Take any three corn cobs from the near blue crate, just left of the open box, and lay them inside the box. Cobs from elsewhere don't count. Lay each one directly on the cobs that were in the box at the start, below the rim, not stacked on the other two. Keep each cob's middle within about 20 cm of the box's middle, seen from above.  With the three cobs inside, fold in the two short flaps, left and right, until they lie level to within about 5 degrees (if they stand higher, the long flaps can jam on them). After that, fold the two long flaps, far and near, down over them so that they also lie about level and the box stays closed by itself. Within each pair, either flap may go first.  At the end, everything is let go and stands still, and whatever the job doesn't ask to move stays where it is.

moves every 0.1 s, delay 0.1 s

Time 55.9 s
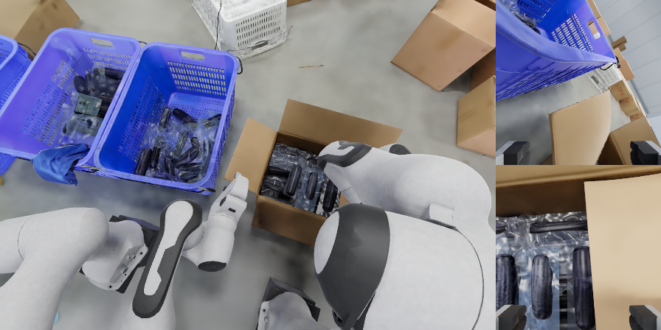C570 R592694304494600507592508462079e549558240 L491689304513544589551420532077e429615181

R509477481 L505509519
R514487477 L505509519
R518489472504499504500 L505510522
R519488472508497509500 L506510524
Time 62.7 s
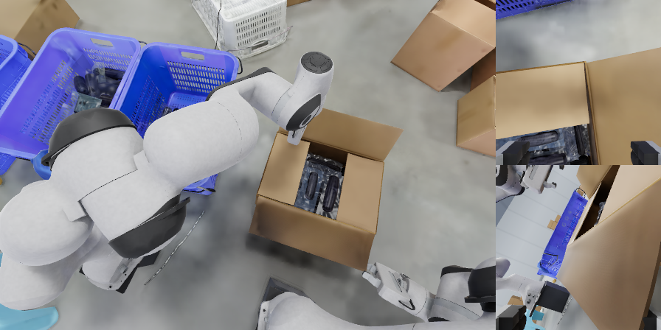C570 R598702232418521552539588526079e600581220 L552670348512599502543493590077e460579274

R498474498 L502501514
R499476503499498499500 L502503514498498500500
R500473509 L502503517498498500500
R501465514498497499500 L502504521497498500500
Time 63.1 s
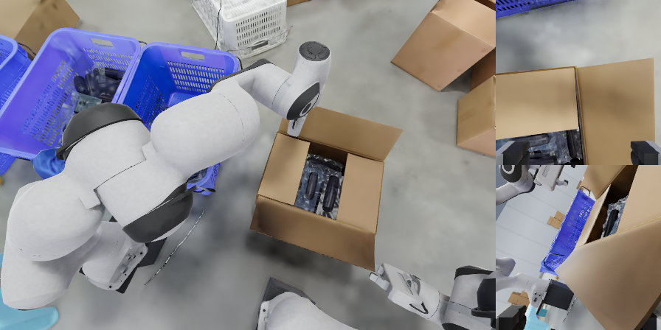C570 R598691233417523550540588526079e593571218 L552671355512599501540494591077e461583278

R500474509 L502502516
R501481512498499498500 L502502514498498499500
R503482519498499498500 L502504516498497499500
R505475528497499496500 L501506522498497499500
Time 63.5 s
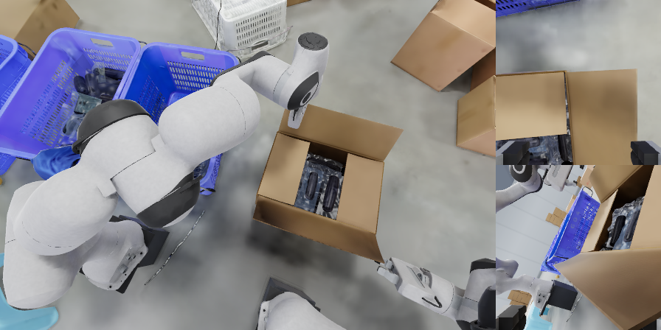C570 R599680239416526548541588525079e585563216 L552672363512599499537496593077e462588284

R503482520498500497500 L502504515
R501491519496503492500 L503506517498498499500
R500495525493506487500 L504511523497496499500
R498492536491506483500 L502513522497497499500
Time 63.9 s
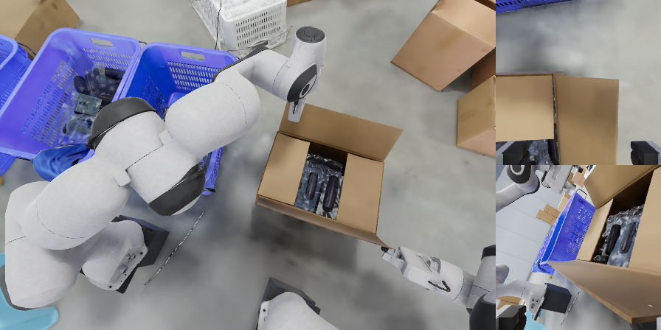C570 R602674248420537548550584519079e576557214 L552675370513599498533498594077e463594289

R497494538491505483500 L502508510
R500504533491505484500 L504498497
R501506533491504484500 L502497497
R502508534490502484500 L498500502
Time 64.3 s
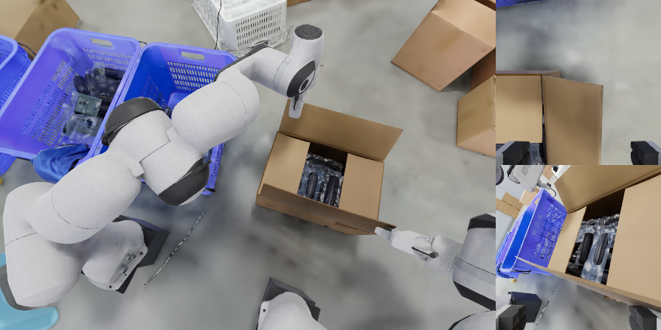C570 R602673263436562546571570504079e562550212 L553678374514599496532499595077e463600293

R502511534490502484500 L498500501
R503517531490501485500
R504521528490501485500
R505525525489500486500
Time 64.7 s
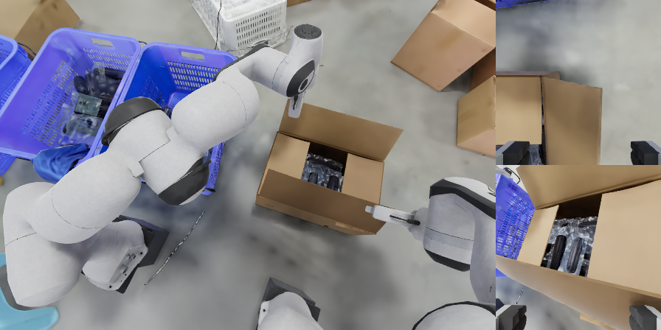C570 R604678277455581537586551493079e558549216 L553678374513599496532499595077e463600294

R505527523489499486500
R504529520489499486500
R504531518488499486500
R503533514490500487500
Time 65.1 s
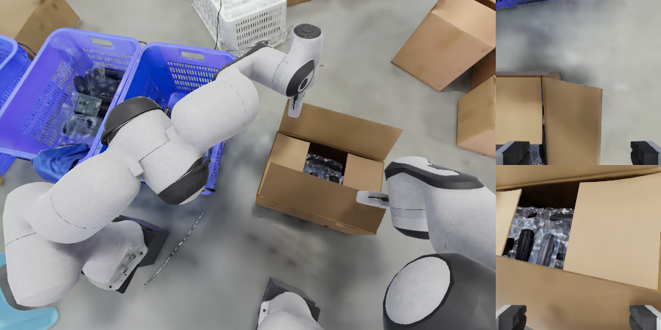C570 R606691287475595521595528487079e560554228 L553678374513599496532500595077e463600294

R503534513491501487500
R502528507495501491500
R501521505497501495500
R503512502
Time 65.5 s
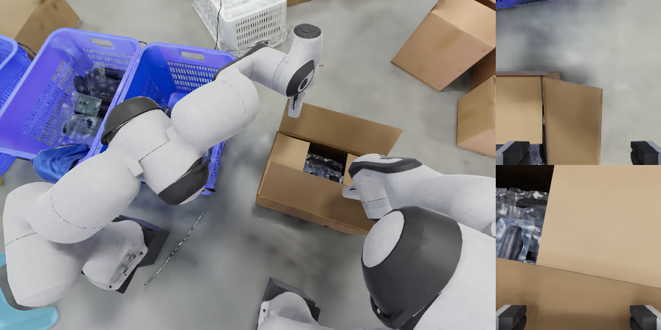C570 R606702290488599513598514484079e561560238 L553678374514599496532500595077e463600294

R502510501
R500506502
R500504501
R500494501
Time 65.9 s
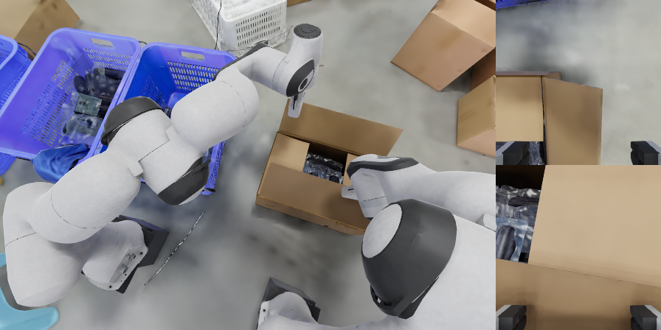C570 R607704290489599513598513483079e562562240 L553678374514599496532500595077e463600294

R500487501
R500482500
R498486498
R498491498
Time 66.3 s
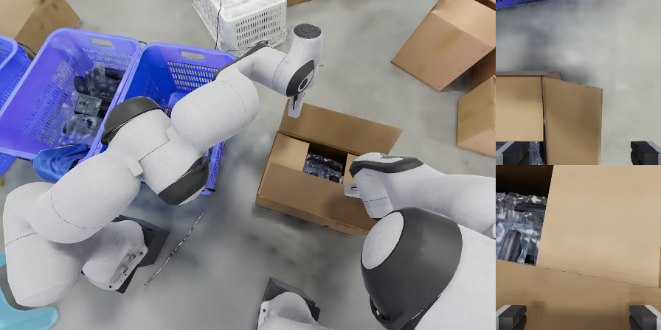C570 R607698291489599513598513483079e560559237 L553678374514599496532500595077e463600294

R499493500
R499493500
R499493499
R499493498
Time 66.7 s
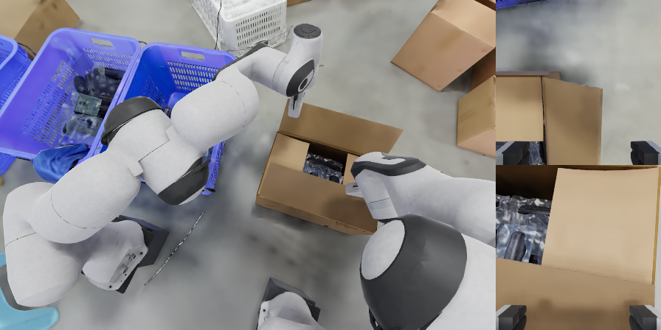C570 R607696291489599513598513483079e559557235 L553678374514599496532500595077e463600294

R499493499
R499496499
hold
hold
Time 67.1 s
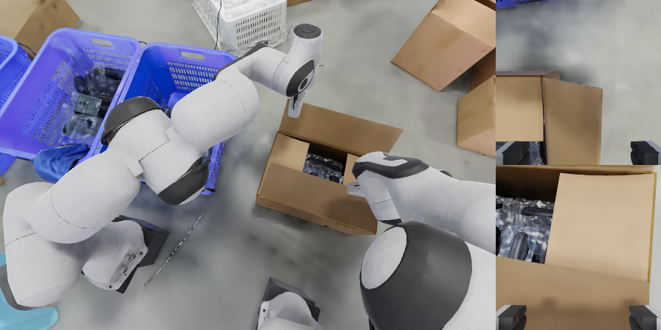C570 R607693291489599513598513483079e558556233 L553678374514599496532500595077e463600294

hold
hold
R498486498498500499500 L501507499
R496471497497500498500 L502514498
R494464497498500498500 L502518498
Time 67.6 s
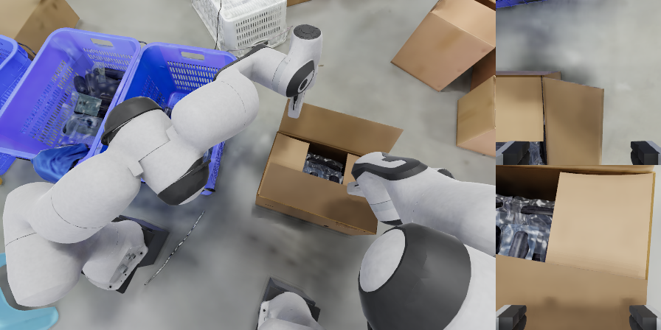C570 R607690291490599511598512483079e556555231 L553679374514599496532500595077e463600294

R490467495497500498500 L502515498
R489472493496500497500 L502512498
R486468494496500496500 L502513497
R490476494497500498500 L501511498
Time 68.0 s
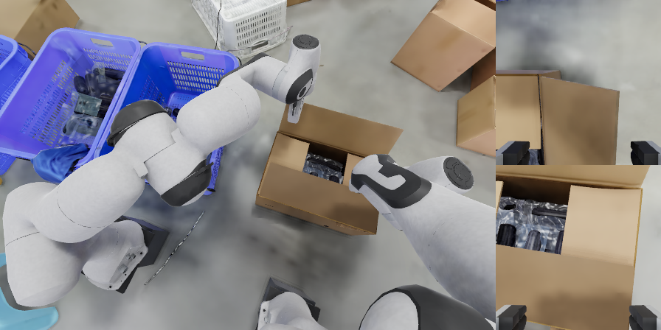C570 R602676289494600507598507482079e550548219 L553685373514599496532500595077e464603294

R490478492497500498500 L499504495
R488476492497500497500 L498497492
R484468492496500497500 L497497489
R486473492497501498500 L496495486
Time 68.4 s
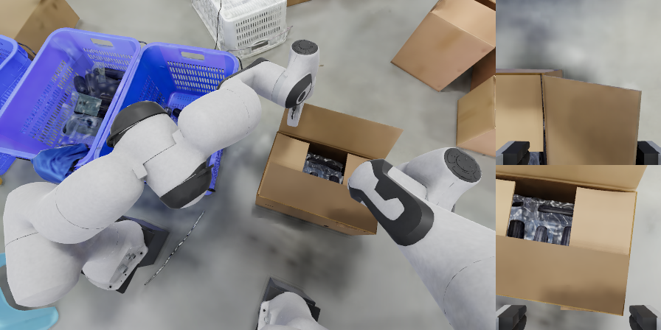C570 R597665286498600503598503482079e547545207 L553687370514599496532500595077e464601292

R491482494497501498500 L494491484
R496493496 L491486476499500502500
R499497498 L489485471
R501500500 L488488469500500502500
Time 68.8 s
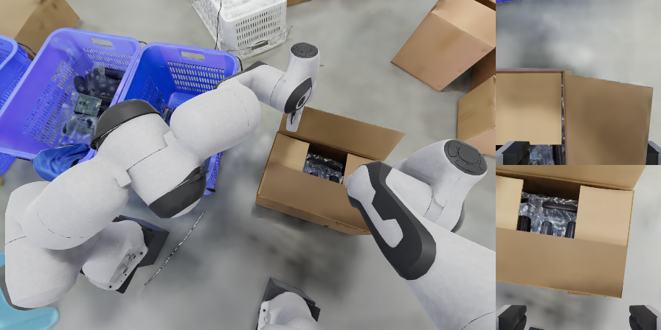C570 R594659284500600500598500481079e543544198 L550682361513599494532501595077e463590285

L487491468500500502500
L487496468
L487498468500500503500
L487503468
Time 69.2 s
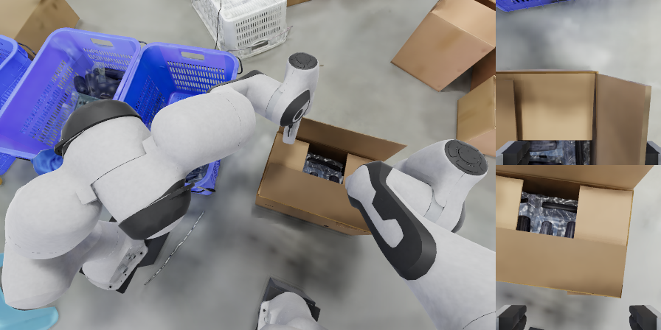C570 R594659284500600499598500481079e543544198 L546679348511599493533503595077e460581278

L487505468499500503500
L487510470
L488512471499499502500
L490517473500499502500
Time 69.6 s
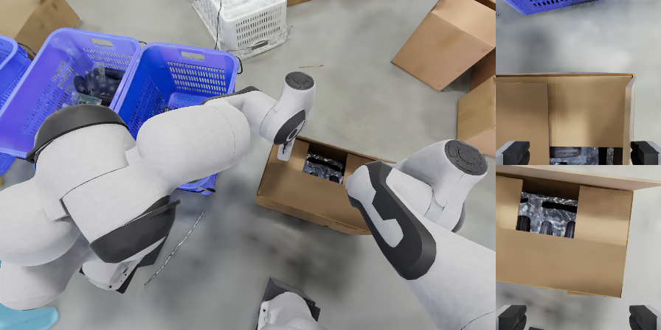C570 R594659284500600499598500481079e543544198 L541682335508599492533505594077e457575272

L491519474499500503500
L492523478
L493526480499500502500
L494530485
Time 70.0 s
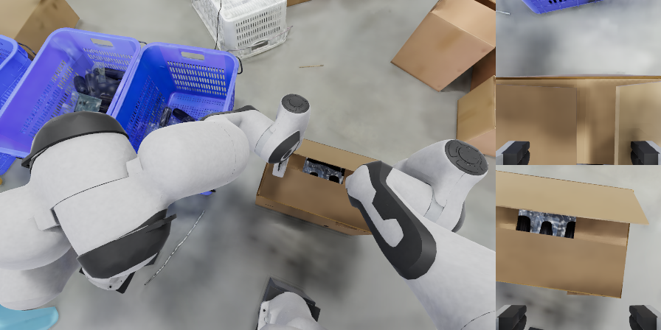C570 R594659284500600499598500481079e543544198 L537691324504599490533508594077e458574268

L496532487500500502500
L498526493
L499519497
L501511500
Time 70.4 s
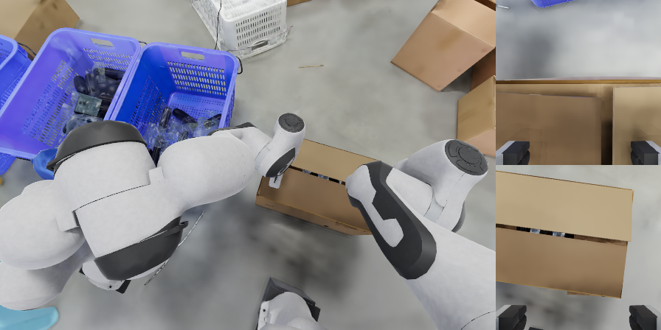C570 R594659284500600500598500481079e543544198 L535703319502599490533509594077e461578268

L501509501
L501506501
L501503501
L501488501
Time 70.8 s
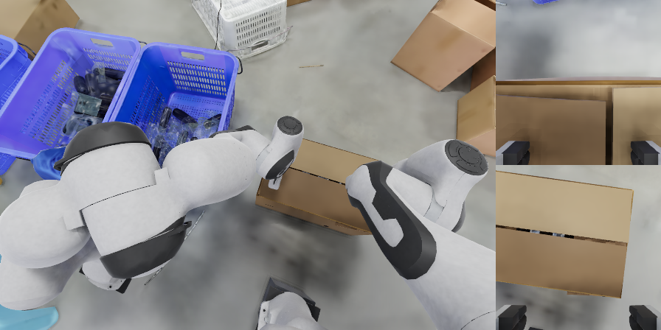C570 R594659284500600500598500481079e543544198 L535705318502599490532509594077e461579268

L500473501
L498465501
L490467502
L485472502
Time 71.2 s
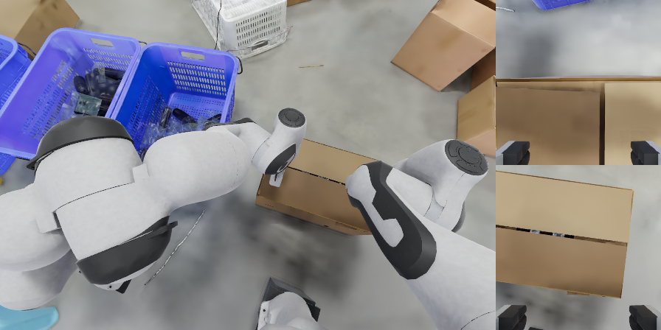C570 R594659284500600500598500481079e543544198 L535694319503599489533509594077e457573267

L482470502
L487476501
L485479502
L482478502
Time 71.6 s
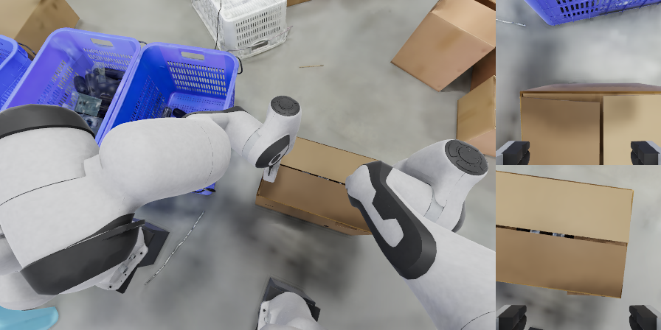C570 R594659284500600500598500481079e543544198 L529683319503599489533509594077e449565266

L478470502
L484476502
L487483502
L489486501
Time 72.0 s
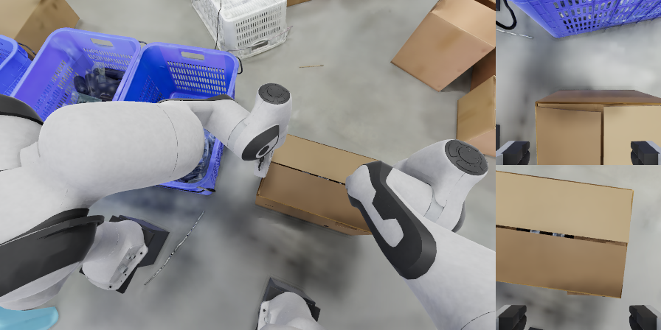C570 R594659284500600500598500481079e543544198 L522674320503599489533509594077e440558265

L487482501
L488484502
L491491502
L495493501
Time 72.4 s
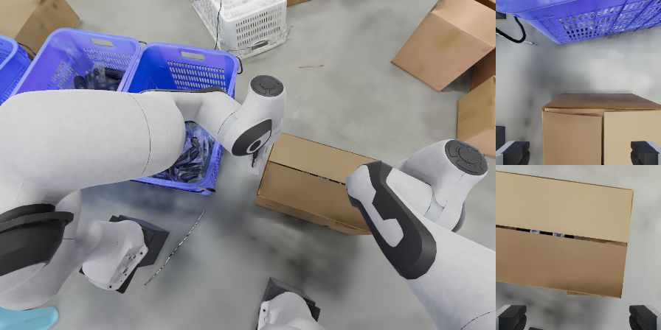C570 R594659284500600500598500481079e543544198 L517667320503599490533509594077e434554265

L495493501
L495492502
L495494501
L496494501
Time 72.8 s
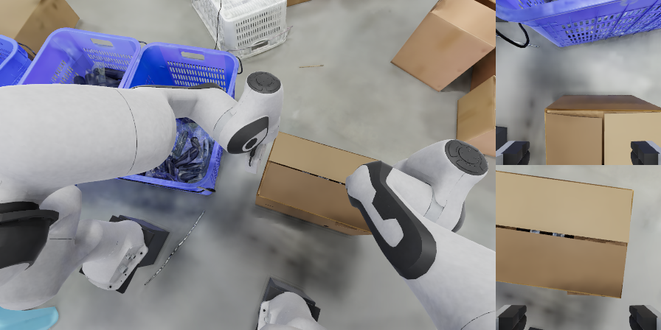C570 R594659284500600500598500481079e543544198 L515665321503599490533509594077e431553265

L495494501
L496496502
L498498501
hold
